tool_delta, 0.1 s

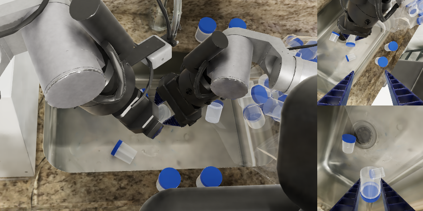R 145 810 383, -26 96 9, 61 24 -75, 40. L 79 600 272, 49 86 14, 65 -26 -71, 66. Camera 954, 15 88 44, 99 -17 0

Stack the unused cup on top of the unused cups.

R495506476513485459488 L497493565509511475501
